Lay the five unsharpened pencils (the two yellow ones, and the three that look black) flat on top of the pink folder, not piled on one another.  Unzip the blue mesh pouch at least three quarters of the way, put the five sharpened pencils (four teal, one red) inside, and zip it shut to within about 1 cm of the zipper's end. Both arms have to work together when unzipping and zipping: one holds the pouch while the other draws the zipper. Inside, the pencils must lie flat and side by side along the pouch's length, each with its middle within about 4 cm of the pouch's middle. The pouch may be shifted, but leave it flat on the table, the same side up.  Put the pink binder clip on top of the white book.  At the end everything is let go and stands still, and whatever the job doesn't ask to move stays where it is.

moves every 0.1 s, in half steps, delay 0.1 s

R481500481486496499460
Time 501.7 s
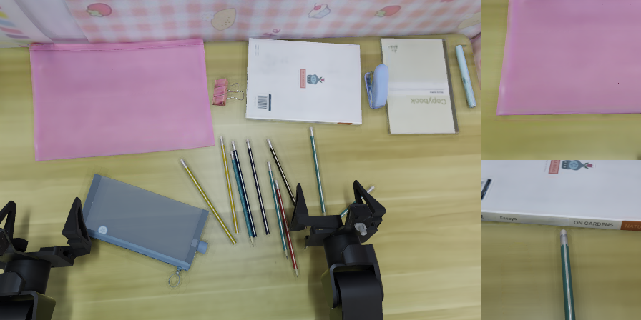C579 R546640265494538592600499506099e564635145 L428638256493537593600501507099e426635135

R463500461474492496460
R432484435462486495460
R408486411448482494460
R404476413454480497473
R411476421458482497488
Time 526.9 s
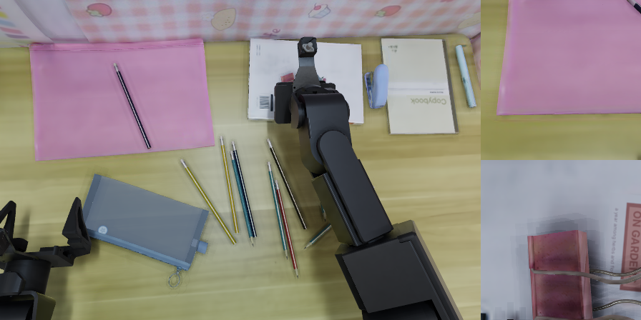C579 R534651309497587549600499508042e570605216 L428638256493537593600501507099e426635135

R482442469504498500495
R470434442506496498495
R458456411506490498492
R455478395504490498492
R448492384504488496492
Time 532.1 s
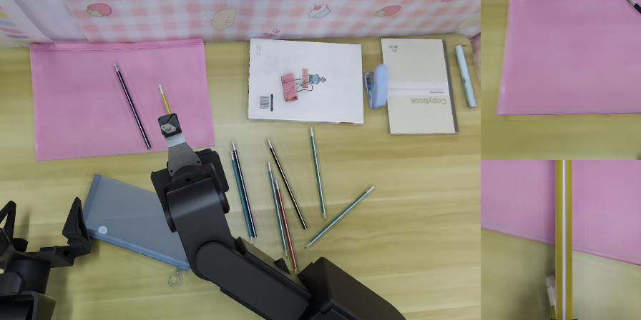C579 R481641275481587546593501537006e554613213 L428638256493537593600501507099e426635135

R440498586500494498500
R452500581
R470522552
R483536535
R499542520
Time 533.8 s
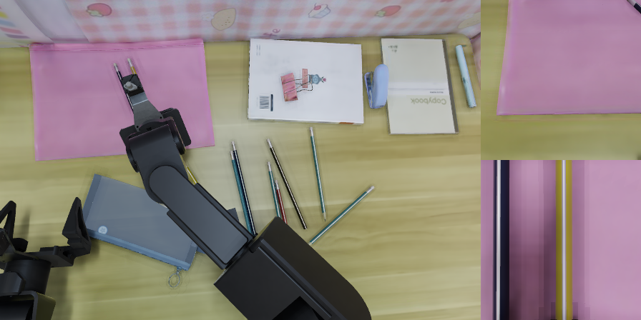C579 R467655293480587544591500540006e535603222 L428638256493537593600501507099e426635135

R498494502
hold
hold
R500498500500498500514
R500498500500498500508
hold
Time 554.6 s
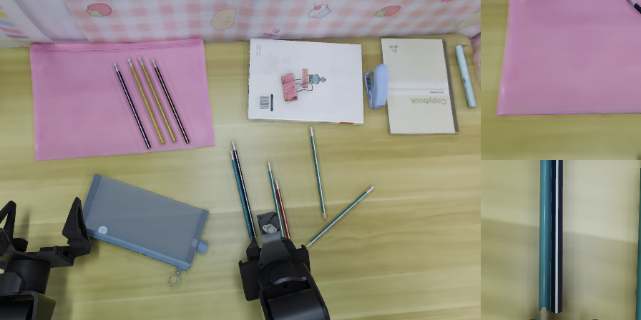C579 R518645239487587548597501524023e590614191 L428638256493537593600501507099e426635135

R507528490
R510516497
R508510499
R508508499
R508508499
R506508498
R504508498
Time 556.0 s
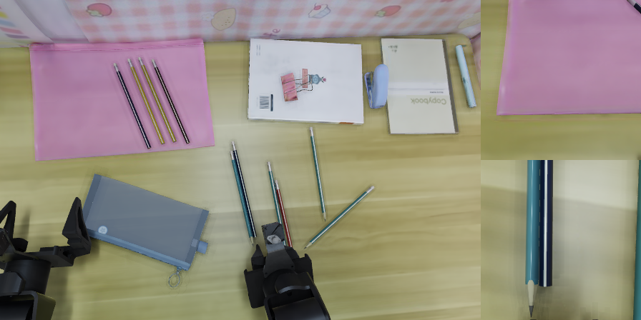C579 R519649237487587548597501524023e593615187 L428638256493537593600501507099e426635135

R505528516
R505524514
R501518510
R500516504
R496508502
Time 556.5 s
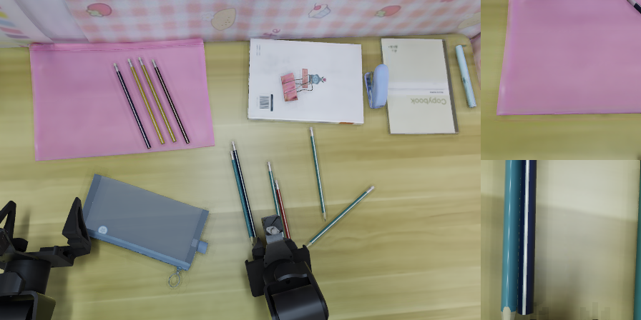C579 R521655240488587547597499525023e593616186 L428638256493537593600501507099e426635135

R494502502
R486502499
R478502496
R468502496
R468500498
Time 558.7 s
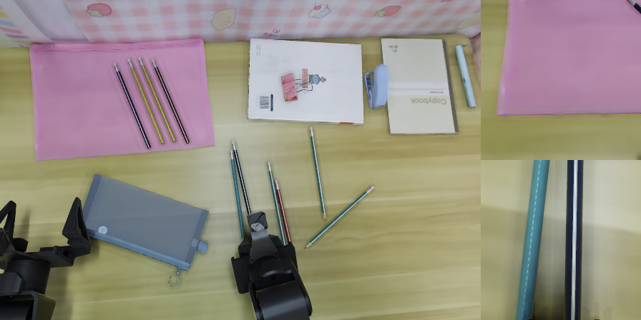C579 R514656241487587547597500525024e587618188 L428638256493537593600501507099e426635135

R503502536
R504504530
R508508527500506498500
R511508517500506498500
R500500500500500500500
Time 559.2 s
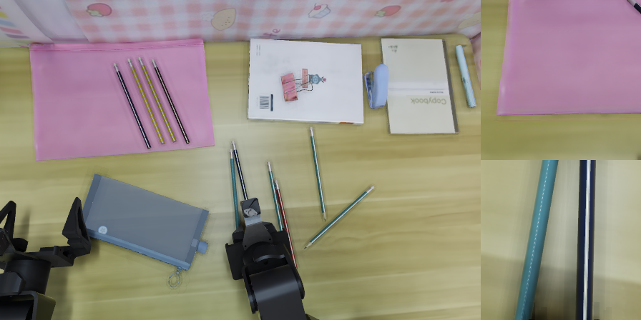C579 R512656246487587547597500526024e585617192 L428638256493537593600501507099e426635135

R500500500
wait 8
R500500498498500500495
R500502498498500500495
R500500500500500500492
R500500500500500500492
R500500500500500500493
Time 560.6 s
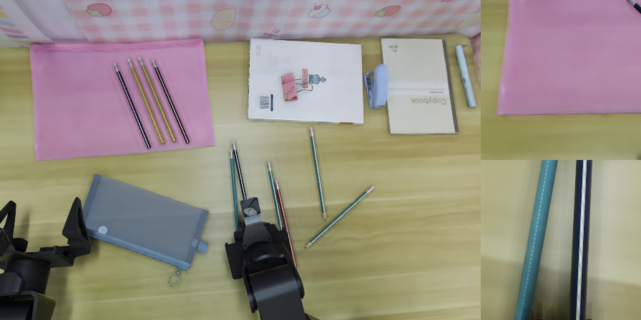C579 R512656246487587548597500526015e585618192 L428638256493537593600501507099e426635135

R500500500500500500495
R500500500500500500495
R500500500500500500495
R500498500500500500495
R500498500500500500495
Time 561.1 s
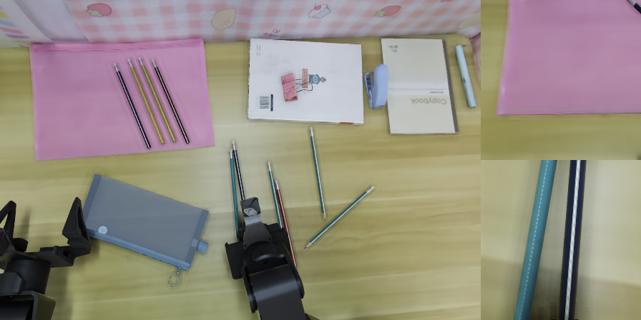C579 R512656246487587548597500526006e585618192 L428638256493537593600501507099e426635135

R500500500500500500495
R500476500500500500506
R500454500
R486424527504496500500
R474402554508492503500
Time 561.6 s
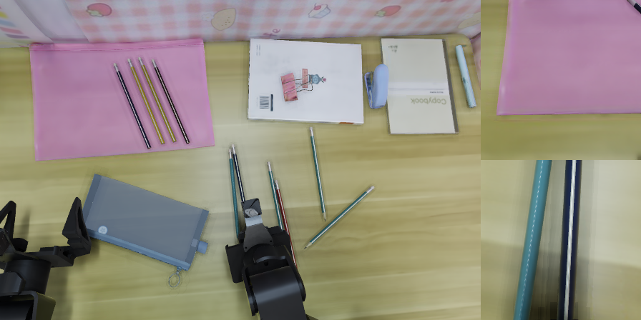C579 R512653245488589543597501525006e584616194 L428638256493537593600501507099e426635135

R453424597510490503500
R434460614506486502500e446462586
R435488628502490498500e434460583
R448490637504492496500
R453496623500494498500
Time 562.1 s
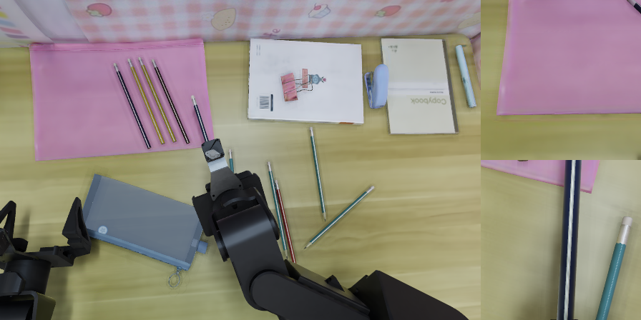C579 R497641268480587545592501539006e573608212 L428638256493537593600501507099e426635135

R460496615500498498500
R469500602
R474508588500504498500
R486528557
R499544538498506498500
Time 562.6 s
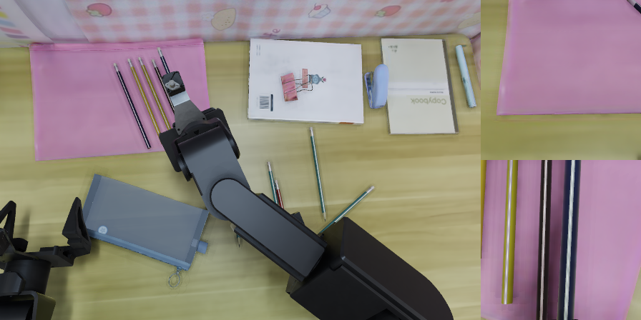C579 R485643290478587545590500543006e558601223 L428638256493537593600501507099e426635135

R509548519
R509546509
R506538500
R504532500
R500514502
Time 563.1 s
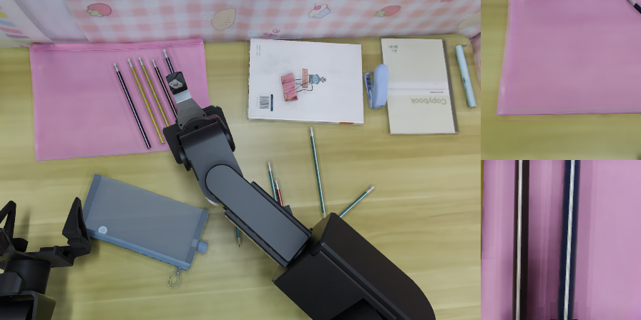C579 R485653294480587545591499542006e553602224 L428638256493537593600501507099e426635135

hold
R500496502
R500496502
R500496504
R500496504
R502496504
R502496502
hold
R500498502500500500514 L523502482494506502460
R502498502500500500508 L545504463488514501460
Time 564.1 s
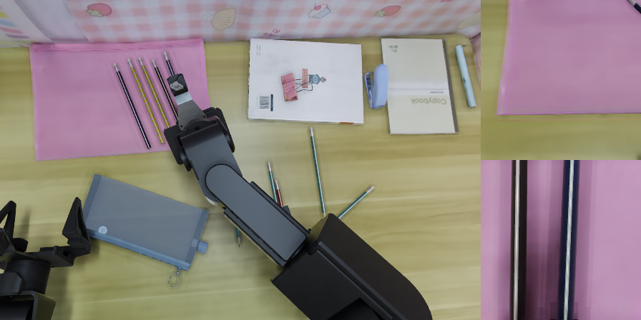C579 R485654293480588544591500541008e553602223 L428638256493538592600501507092e426635134

R502478498 L581504434484524503460
R502456496 L600504415480530505471
R500418476506492502521 L611502408478532504487
R511392459508488503521 L609496412480530503500
R520422417512476503513 L608498414482530503500
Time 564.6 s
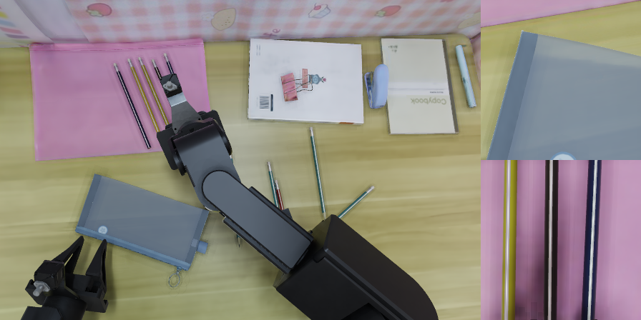C579 R484646288479589541590502543028e556602222 L449642238512556582599503484035e427633125

R516460383516466505500 L609504412480530503500
R517500349510462505500 L604510415482526501500
R519516341506462502500 L600512423486522499500
R518516359508468505500e572536425 L577514439488516499500
R517522373510472505500e562534424 L553508458492512499500
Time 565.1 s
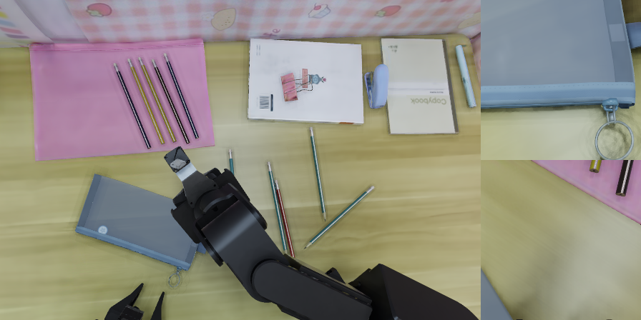C579 R488639260464584541576501565034e576607212 L473646218526570567592502462035e431632116

R513532399502480502500 L523498482496506500500
R517522433502488498500 L511496493
R510508473504494498500 L504494498
R507504484 L504494498
R509508491 L504494498
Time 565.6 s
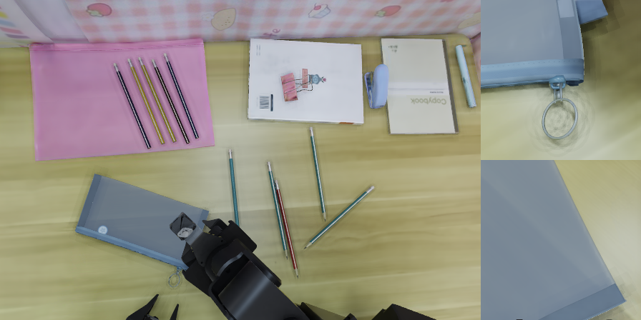C579 R489643244457581539568501573034e584612202 L477648214529572563591501458035e432631114

R509506493 L504494498
R509506493 L504496498
R509508493 L504498496
R506506494
R504504496
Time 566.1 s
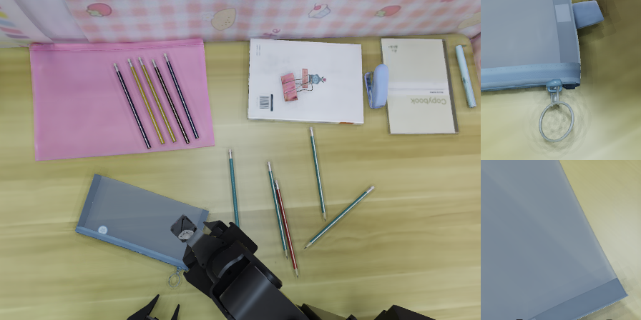C579 R490643243457582539568501574034e584612201 L478647214529571564591500458035e433631114

hold
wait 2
R483516513500502500500 L505508514
R466532526500506500500 L512518529
R462542527498506500500 L517526541500502500500
R459536519 L517532549
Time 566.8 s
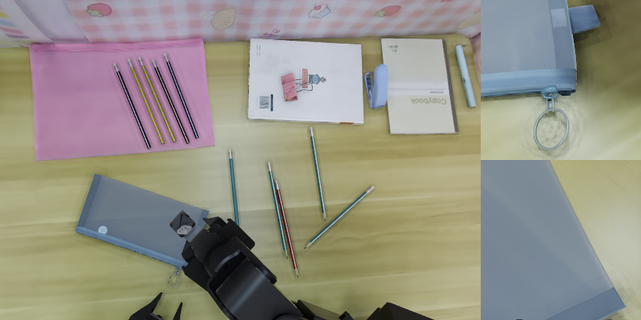C579 R488647245458581540569500572034e582613201 L480648216530571564591500458035e434632116

R481532513 L511534541
R489530507 L510532531e491508537
R490528501 L507532517e484504525
R488530497 L503530510
R488520495 L494534506
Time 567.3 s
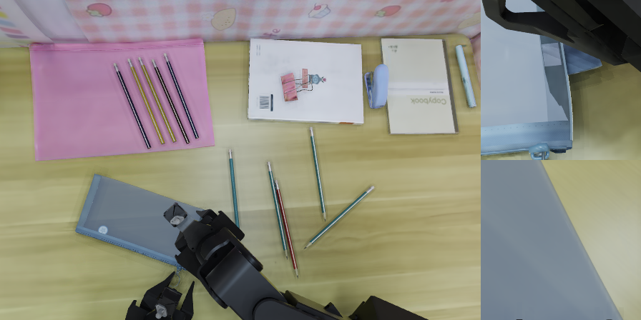C579 R486654248458581541570499572034e578614202 L484652223531570564591499458035e435634123

R490514493 L492534505
R490512493 L492526503
R490512493 L492526501
R490512493 L492526501
R490514493 L492526501
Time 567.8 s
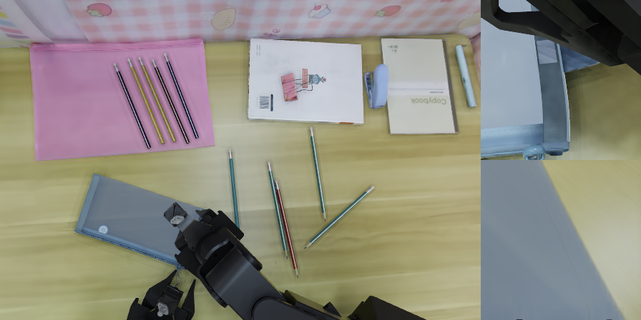C579 R486654248458581541570500572034e578615202 L484654223531569565590499457035e435634123

R490512493 L492526501496502504500
R492510493 L492526501496502504500
R494510494 L492524501496502504500
R494510494 L492522499494502504500
R494510494 L492522497494500504500
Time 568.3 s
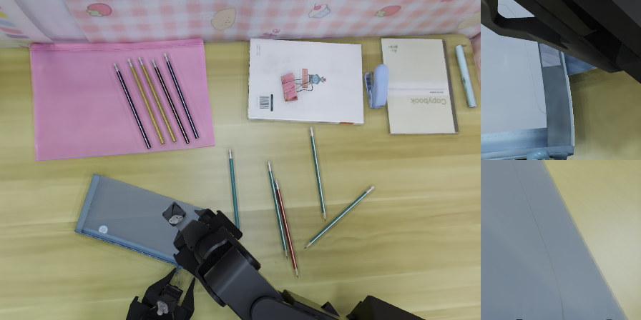C579 R485654248458581541570500572034e578615202 L484654224531569565590500457035e434634123

R494510494 L492520497
R494510494 L494516494
R494510494 L496514494
R494510494 L496514494
R494510494 L496514494
R494510494 L496514494
R494510494 L496514494
R494510494 L496514494
R494510494 L496514494
R494510494 L498514494
R494510494 L498514494
R494510494 L496514494
R494510494 L496510494501500512500
R494510494 L498506494506500523500
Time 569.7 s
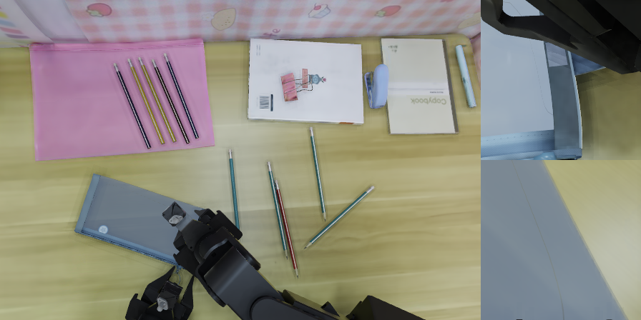C579 R485654248458581541570500572034e578615202 L483655225529570565590502457035e434634124

R496510494 L503500492508502523500
R496510494 L505500490507500519500
R498510496 L505502490501500508495
R498510494 L505504490498500500495
R498510494 L501502492498498500490
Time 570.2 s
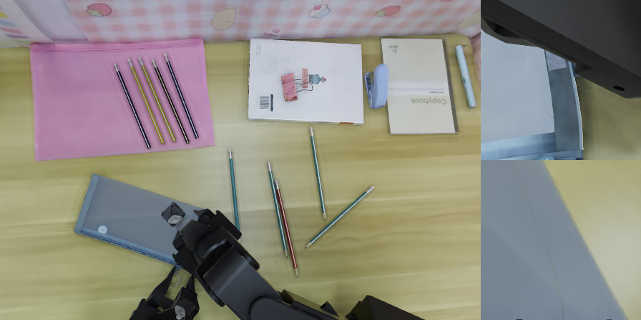C579 R485654248458581541570500572034e577615202 L483655225520569570588519457032e434635125

R498510494 L501502492498498500490
R498510494 L500502494498498498490
R498510494 L505502492498500498490
R498510494 L503502492498500500490
R498510494 L505504490498500500492
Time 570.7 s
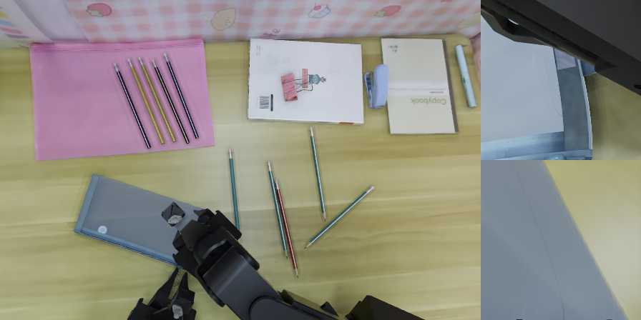C579 R485654248458581541570500572034e577615202 L482654225518569570589519458015e434635124

R498510494 L505504490498500500493
R498510494 L507506490498502500494
R498510494 L507508488496502500495
R498510494 L507508488496502500495
R498510494 L507508488496502500495
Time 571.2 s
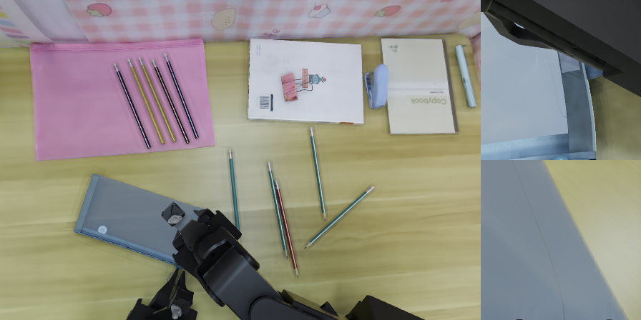C579 R485654248458581541570500572034e577615202 L482654226518568571589519459008e434635124

R498510494 L509510489496502500495
R498510496 L507510488496502500495
R498510494 L507510488496502500495
R498510496 L507504488496502500505
R498510494 L507500488
R498510496 L507500488
R498510496 L509500491
R500510496 L507500490
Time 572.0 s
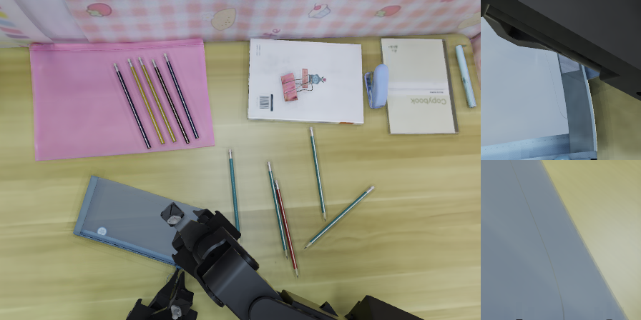C579 R484654248458581541570500572034e577615202 L482654225518569570589519458007e434634124

R500510496 L507500490
R500510496 L509500491
R500510496 L507500490
R500510496 L507500490
R500510496 L507500490
R500510496 L509500491
R500510496 L507500490
R500510496 L509500491
R500510496 L509500491
R500510496 L507500490
R500510496 L494500496
R500510496 L482500499
R500510496 L457500507498496500500
R502510496 L439500516500492502500
R502510496 L420502522500490506500
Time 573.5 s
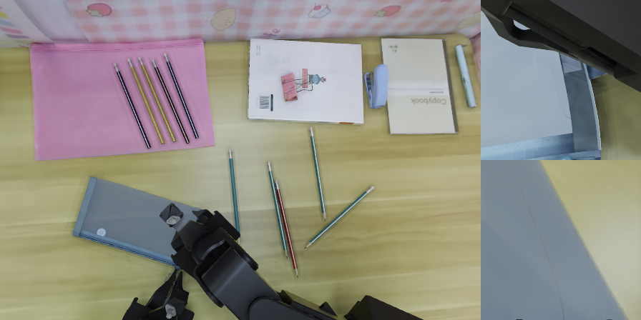C579 R484654248457581541570500572034e577615202 L480653226521569570589516458006e432634125

R502510496 L416502524500490506500
R504510496 L416502524500488506500
R504510496 L420502524500488504500
R504510496 L424504523500488504500
R504510496 L424504523500490504500
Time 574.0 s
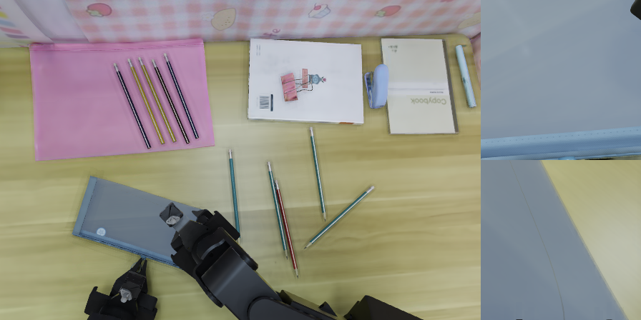C579 R484654248457581541570500572034e577615202 L463653231515569571592517464006e424633126

R504510496 L426504523500490502500
R502510496 L422504526500488504500
R504510496 L424504525500488504500
R504510496 L428504525500490504500
R504510496 L442506520498492502500
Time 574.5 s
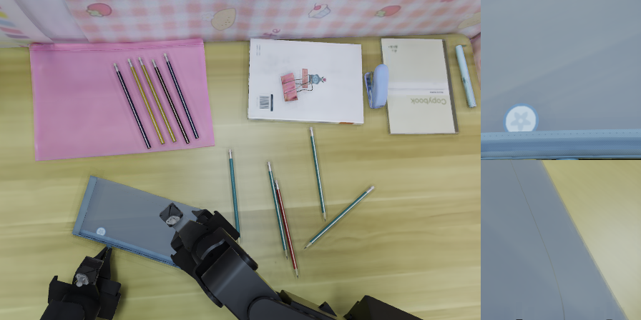C579 R484654248457581541570500572034e577615202 L448653236509569572594518471006e417631128

R504510496 L455506517498496502505
R504508496 L465506514
R504510496 L465506514
R504510496 L475506510
R504508496 L487506507
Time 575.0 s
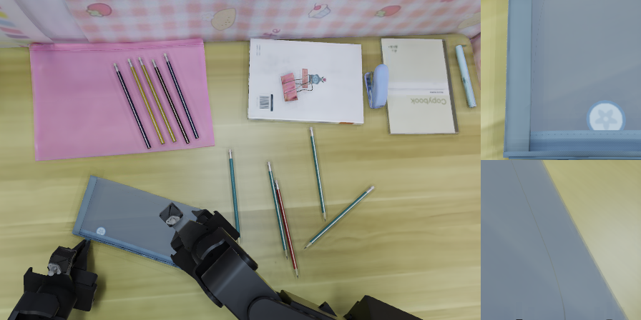C579 R484654248457581541570500572034e577615202 L439653238508569572594518472005e412630130

R504510496 L496506504
R504510496 L498506502
R504510496 L498506502
R504510496 L498506502
R504510496 L498506502
R504510496 L498506502
R504510496 L498506502
R504510496 L498506502
R504510496 L498506502
R504508496 L498506502
R504508496 L498506502
R504510496 L498506502500498500514
R504508498 L498506502500498500509
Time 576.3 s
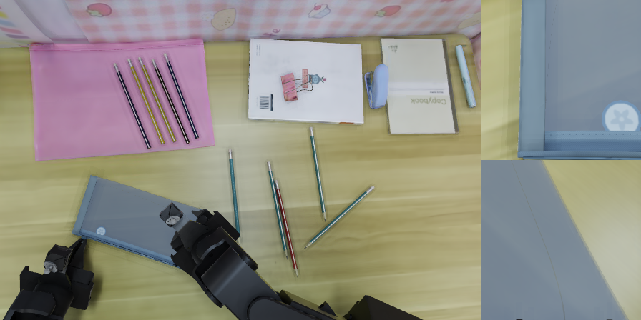C579 R484654248457581541570500572034e577615202 L438653239507569572594518473007e412630130

R504508496 L500504502
R504508498 L502496502
R504508496 L500496502
R504510498 L500496502
R504510496 L500478502
R504508498 L502460502
R504488496 L483444509507490492500
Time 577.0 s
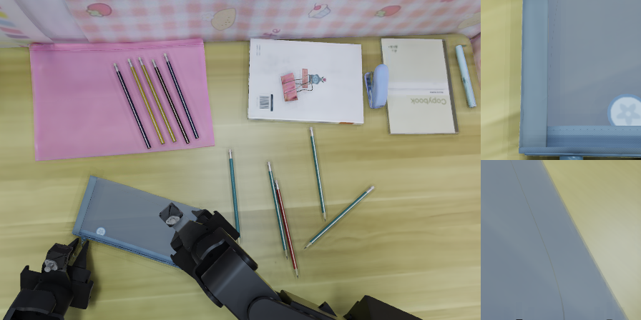C579 R484654248457581541569500572034e577615202 L437655238506572570595518473015e412630130

R504466498 L463432515513478485500
R504440500 L436428522515464481500
R499418508 L426432523518458477500
R512412501508502505500 L442442520517468481500
R527410488510500507500 L465448520515480487500
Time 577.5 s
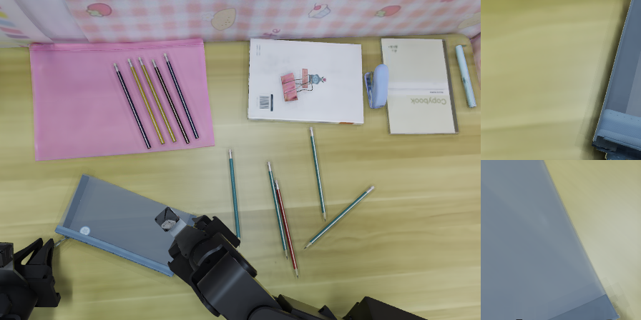C579 R484649244461584536570502572034e578614202 L424647240497569572600505499015e415631129

R569434465508510505496 L489458515513490493500
R602454453506524502500 L501464514510498497500
R619478436500536500500 L507468511508500499500
R621482440498542500500 L503468510510500501500
R618482444498542502500 L505468510510500501500
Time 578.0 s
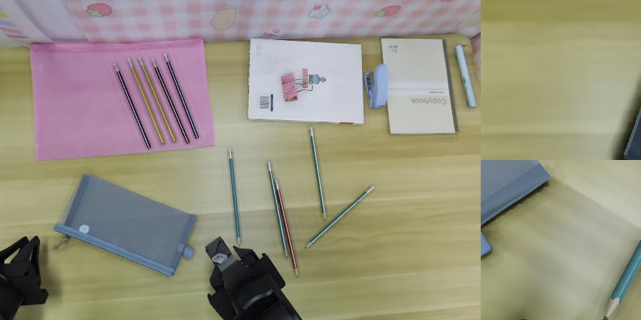C579 R505643232471586543583500555031e591614191 L420645240495568573600501506015e416631129

R624482449500544500500 L505468510508502499500
R620482448500538500500 L503476508506502500500
R614482452500532500500 L500486506
R576492479504520500500 L498496500
R534506500506508500500
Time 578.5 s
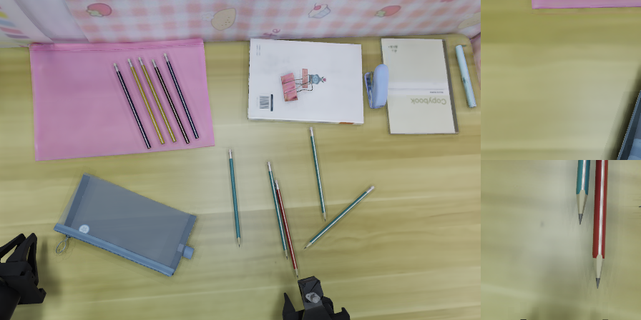C579 R534646217489589545597500524031e606611172 L421641242496566575600501505015e417632130

R509500511506504502500
R509492513
R505484512
R505482516506502502500
R505482516
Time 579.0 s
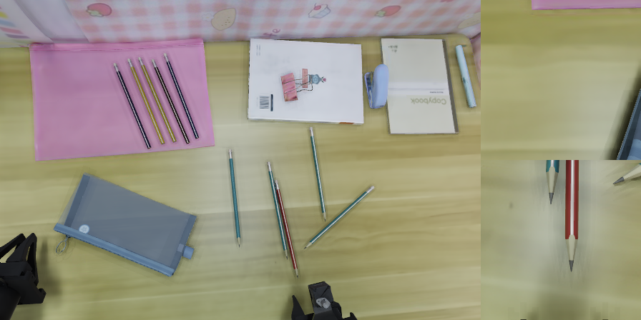C579 R536648216490588546598500522031e608609168 L421641242496565576600501505015e417632130

R505484514
R501486512
R499490508
R500490504
R500492504
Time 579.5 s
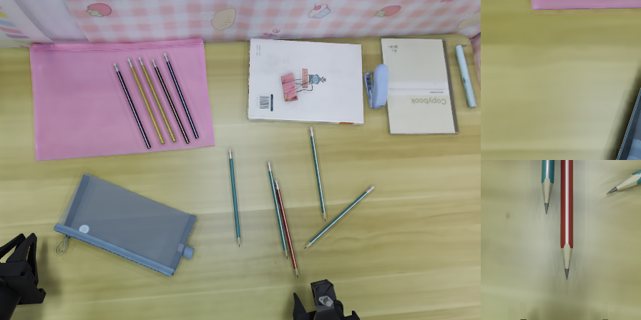C579 R536647217489588547598500521031e609609168 L421641242496565576600501505015e417632130

R502494504
R504498504
R502498502
hold
hold
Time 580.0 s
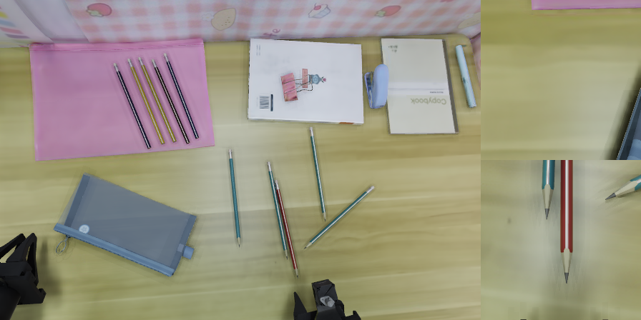C579 R536647217489587548598500521031e608609168 L421641242496565576600501505015e417632130

hold
R497510520
R493520540
R496528560
R492534560
R489534539
R493534520
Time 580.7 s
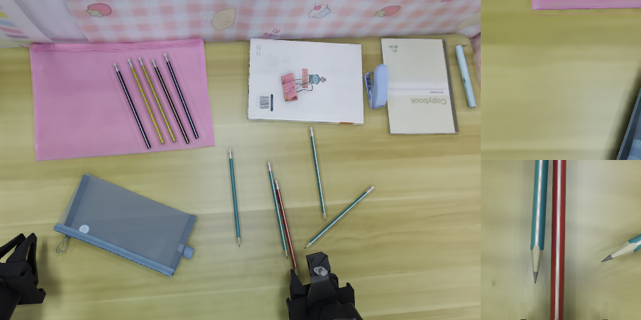C579 R536651228489587548597500522031e607609172 L421641242496565576600501505015e417632130

R494536502
R494536498
R492528493
R493520491
R490512493
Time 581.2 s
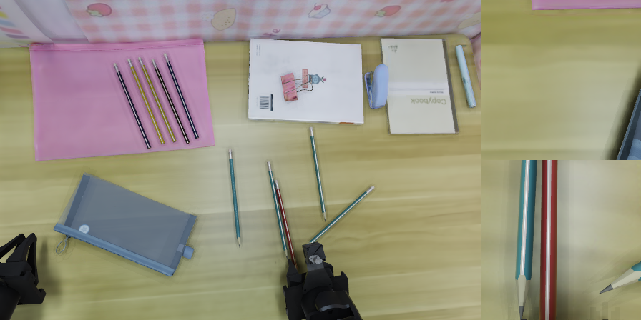C579 R536655230490587549598499522031e606611172 L421641242496565576600501505015e417632130

R490510493
R492510493
R490510493
R494510494
R496506496
R498506496
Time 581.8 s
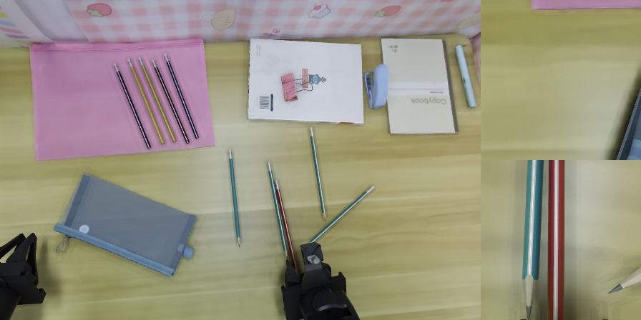C579 R535656230490587549598500521031e605611172 L421641242496565576600501505015e417632130

R498506496
R498506496
R498506496
R500504498
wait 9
R500504500498500500495
R500504500498500500495
R500502500500500498492
R500502498500500500492
R498502496498500500492
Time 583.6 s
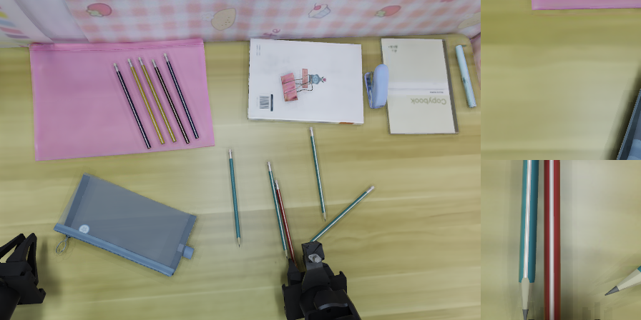C579 R535656230490587549598500520022e605612172 L421641242496565576600501505015e417632130

R500502496498500500492
R500500498500498500493
R500502496500498500494
R500502496498500498495
R502502496498500498495
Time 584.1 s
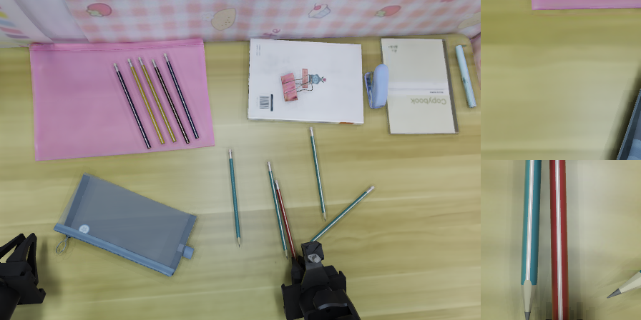C579 R535656230490587549598500520008e605612172 L421641242496565576600501505015e417632130

R498500498500498500495
R500500498500498500495
R500502496500498500495
R500500498500498500506
R502480496
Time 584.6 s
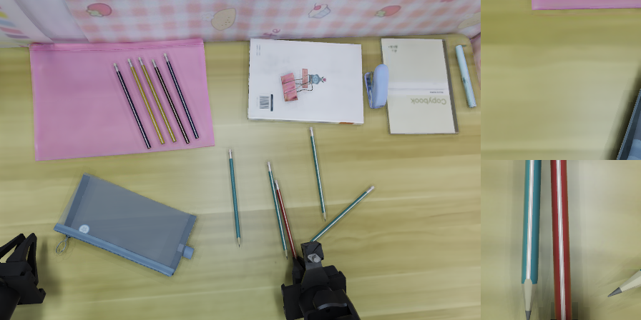C579 R535656230490587549598500520006e604612172 L421641242496565576600501505015e417632130

R502458498
R486416495504496498500
R476382498510492499500
R430408475512480499500
R398454445512474495500
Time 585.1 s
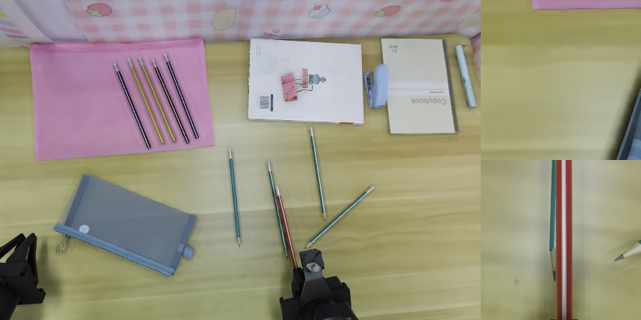C579 R532644226493588546597496522006e601613174 L421641242496565576600501505015e417632130

R366490418502468498500
R367492420504470496500
R383494419502478494500e303622229
R394502412494492500500e322568293
R395496424498486498500
